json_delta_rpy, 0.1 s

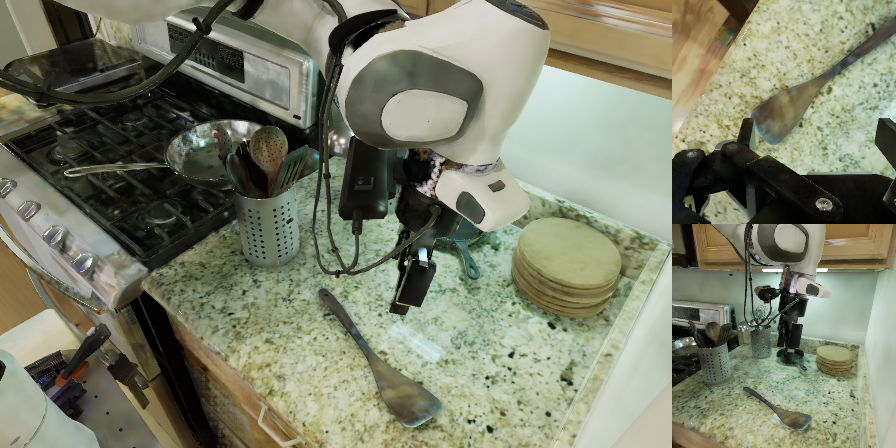R 428 -261 244, -14 14 -98, 82 58 -3, 88. Camera 77 -473 706, 55 50 -67, 67 -74 0

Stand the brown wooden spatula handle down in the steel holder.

{"arm": {"position": {"x": -1.1, "y": -3.2, "z": -6.9}, "rotation": {"roll": 0.4, "pitch": 0.0, "yaw": -1.9}}}
